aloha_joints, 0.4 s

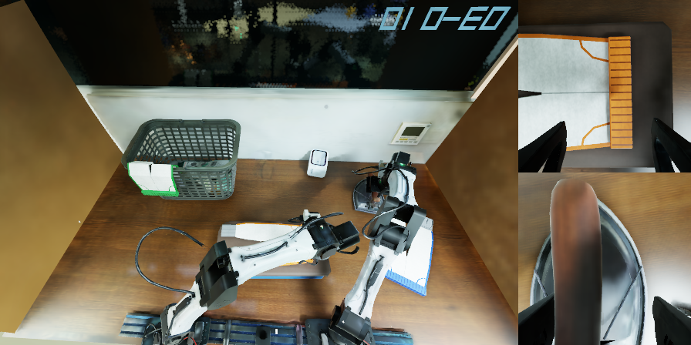R joints -30 141 125 -53 -4 -16, 506 -519 68, 37 -13 -92, -22 -98 5, 76. L joints -70 127 121 -75 -24 -66, 231 -161 148, 43 1 -90, -1 -100 -2, 67. Camera -63 -19 862, 65 2 -76, 1 -100 -2
[-1.220, 2.209, 2.108, -1.302, -0.423, -1.159, 0.63, -0.516, 2.456, 2.188, -0.921, -0.068, -0.283, 0.72]

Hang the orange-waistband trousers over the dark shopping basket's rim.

[-1.206, 2.241, 2.057, -1.213, -0.422, -1.146, 0.64, -0.516, 2.409, 2.218, -1.005, -0.126, -0.276, 0.72]
